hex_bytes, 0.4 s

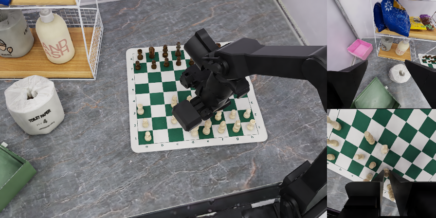R 105 679 432, -11 98 15, 81 0 59, 8. L -397 419 404, -17 64 75, 98 0 21, 86. Camera 712, 0 84 55, 100 -1 0

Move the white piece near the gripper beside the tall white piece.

7F87FF84E800800800FFF800800800800800800000
